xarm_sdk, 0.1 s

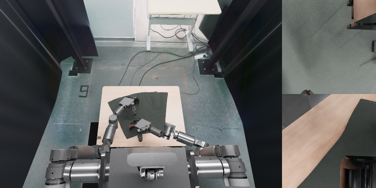R 250 35 63, -54 11 -83, -82 -30 49, 121, tips -61 -28 152, -102 -168 146, -73 -182 144, -6 -90 64. L 476 74 60, -51 -32 -80, 84 -2 -54, 116, tips -62 49 146, -92 188 127, -58 193 128, -11 105 33. Camera 32 44 1332, 42 -3 -91, -2 -100 2
right.set_servo_cartesian([249.6, 35.5, 62.7, 149.6, 14.8, -78.4])
right.set_gripper_position(830)
right.move_thumb(-60.7, -28.3, 151.9)
right.move_index(-102.0, -168.4, 146.3)
right.move_middle(-72.9, -181.7, 143.7)
right.move_ring(-5.5, -89.9, 64.0)
left.set_servo_cartesian([475.9, 74.2, 60.1, -146.1, 16.2, 99.1])
left.set_gripper_position(766)
left.move_thumb(-61.6, 49.4, 146.1)
left.move_index(-92.2, 187.9, 127.1)
left.move_middle(-58.3, 193.3, 128.3)
left.move_ring(-10.9, 104.8, 32.8)

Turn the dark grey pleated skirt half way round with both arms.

right.set_servo_cartesian([251.6, 39.6, 62.7, 149.6, 14.8, -78.5])
right.set_gripper_position(850)
right.move_thumb(-60.4, -28.4, 151.8)
right.move_index(-102.3, -168.8, 146.2)
right.move_middle(-72.7, -181.4, 143.7)
right.move_ring(-5.5, -89.9, 63.8)
left.set_servo_cartesian([476.9, 71.1, 60.0, -146.0, 16.3, 98.8])
left.set_gripper_position(820)
left.move_thumb(-61.3, 49.5, 146.0)
left.move_index(-92.6, 188.5, 127.0)
left.move_ring(-11.1, 104.9, 32.3)
